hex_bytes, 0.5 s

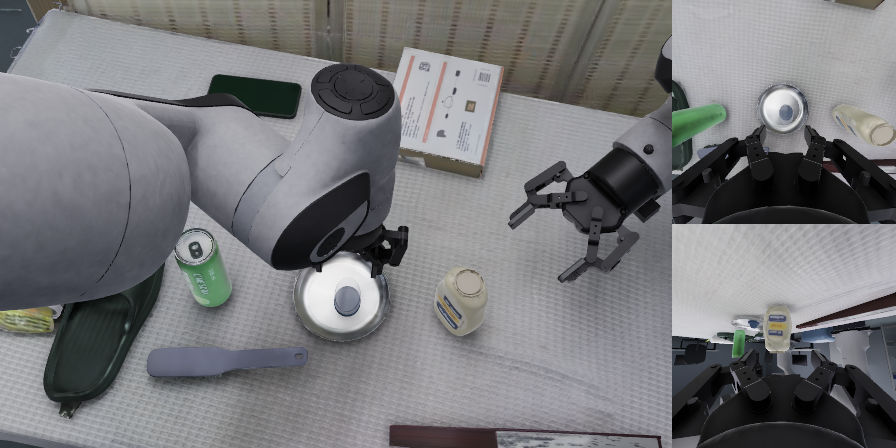R 256 738 372, -75 42 -51, 56 -1 -83, 85. L 14 738 351, 0 100 0, 99 0 -11, 60. Camera 867, 0 87 48, 100 0 0

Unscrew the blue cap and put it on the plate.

8047FF8038008008000008058038048008008004CA
